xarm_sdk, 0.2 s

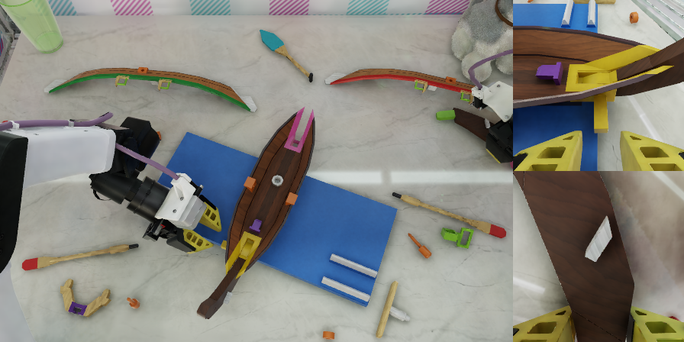R 424 -430 18, 12 -14 -98, 53 -83 18, 31. L 243 94 52, -34 -80 -49, -92 39 0, 25. Camera 12 2 714, 46 3 -89, 1 -100 -2
right.set_servo_cartesian([423.8, -429.9, 17.9, 169.8, -1.3, 33.1])
right.set_gripper_position(280)
left.set_servo_cartesian([242.8, 94.4, 51.6, -180.0, -60.8, -112.8])
left.set_gripper_position(225)

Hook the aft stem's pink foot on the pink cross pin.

right.set_servo_cartesian([424.6, -429.9, 18.8, 169.8, -1.3, 33.1])
right.set_gripper_position(0)
left.set_servo_cartesian([242.6, 94.4, 51.6, -180.2, -60.8, -112.6])
left.set_gripper_position(228)
